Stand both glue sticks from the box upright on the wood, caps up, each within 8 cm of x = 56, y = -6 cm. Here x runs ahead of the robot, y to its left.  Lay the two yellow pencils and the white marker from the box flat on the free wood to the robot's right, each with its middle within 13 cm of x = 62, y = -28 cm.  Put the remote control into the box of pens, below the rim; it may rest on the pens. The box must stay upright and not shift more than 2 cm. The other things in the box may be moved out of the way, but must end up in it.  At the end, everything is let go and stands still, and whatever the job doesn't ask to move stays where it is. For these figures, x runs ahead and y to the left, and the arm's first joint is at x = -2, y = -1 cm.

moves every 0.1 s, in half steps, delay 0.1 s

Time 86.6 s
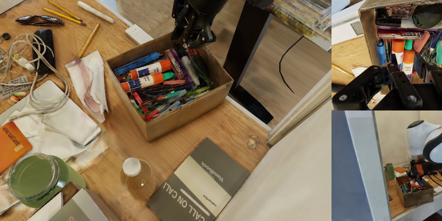C563 R505608348465594499539514409031e574479432

hold
R489522500
R477548497
R469570496
R465582491
R467578486
R467568480
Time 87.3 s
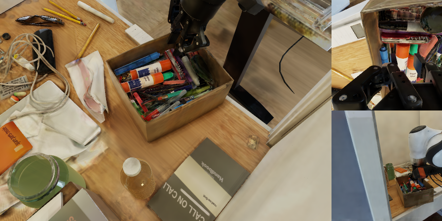C563 R503614350466594499540513409031e571481430

R469556476502504501500
R471546477
R475534476
R478532480
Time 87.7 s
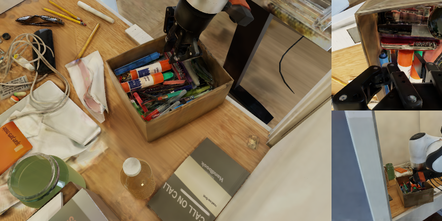C563 R501622349467594500540514409031e567485426

R479530482
R479532482
R480532485
R483532484
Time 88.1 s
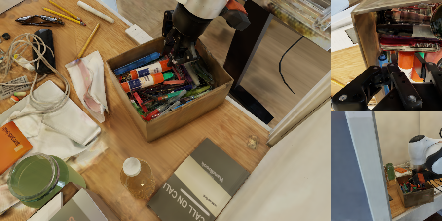C563 R500623349467594500540514409031e566486424

R485530485
R486530487
R485528489
R485526489
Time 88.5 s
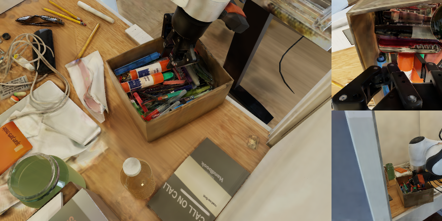C563 R500625349467594499540513409031e565487424

R484524491
R484522491
R484522491
R484522491
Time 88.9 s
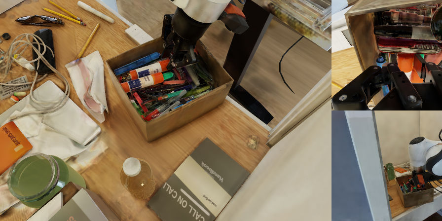C563 R500625349467594499540513409031e565487423

R487520490
R491512492
R495504491
R500500500
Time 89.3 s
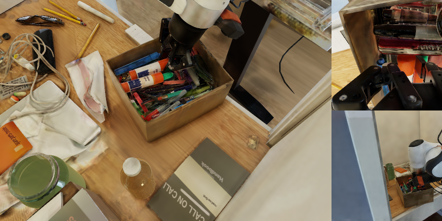C563 R498628349466594501538514409031e563489422

R500500500
hold
hold
R503498497
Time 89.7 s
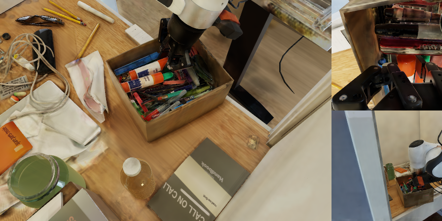C563 R497628349466594501538515409031e563489422

R505498498
R505498498500500500469
R505498498500500500469
R504498500500500500472
R502498501500500500473
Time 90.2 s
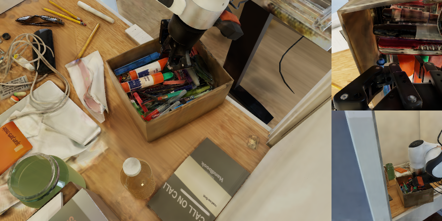C563 R498628349466594501538514409027e563489421

R502498501500500500473
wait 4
R502492501
R502488501
R502480501
R502472501
R502462501
R503454503
R505438509
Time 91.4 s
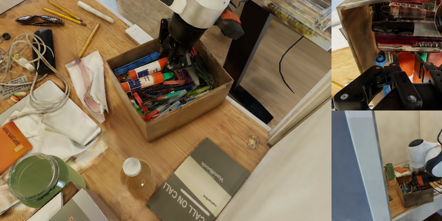C563 R497627348465594500538514409027e564488422

R507424514
R508408521505500498490
R512396529506500496490
R513418531506498496490
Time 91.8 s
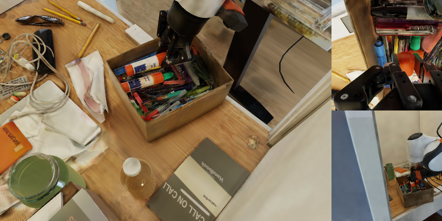C563 R497616345464593498538513408027e567485425

R514446534506498496490
R515474532506498496490
R515492530507500494490
R512496527507500494490
